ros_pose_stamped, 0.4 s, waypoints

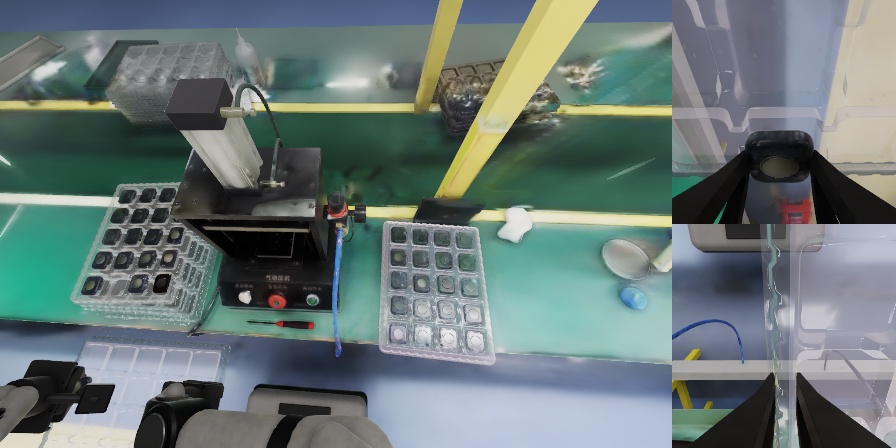R 254 91 69, -1 0 -100, 1 100 0, 12. L 256 365 88, 0 25 -97, -100 2 0, 38. Camera 350 -176 671, 43 7 -90, 6 -100 -5
right_pose: {position: {x: 0.2538, y: 0.0908, z: 0.0695}, orientation: {x: -0.003, y: -1.000, z: 0.002, w: 0.003}}
right_gripper: {position: 0.0123}
left_pose: {position: {x: 0.2564, y: 0.3648, z: 0.0875}, orientation: {x: -0.695, y: 0.707, z: 0.089, w: 0.091}}
left_gripper: {position: 0.0379}

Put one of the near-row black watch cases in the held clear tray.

right_pose: {position: {x: 0.2539, y: 0.0908, z: 0.0696}, orientation: {x: -0.003, y: -1.000, z: 0.002, w: 0.003}}
right_gripper: {position: 0.0000}
left_pose: {position: {x: 0.2566, y: 0.3669, z: 0.0872}, orientation: {x: -0.696, y: 0.706, z: 0.091, w: 0.092}}
left_gripper: {position: 0.0251}
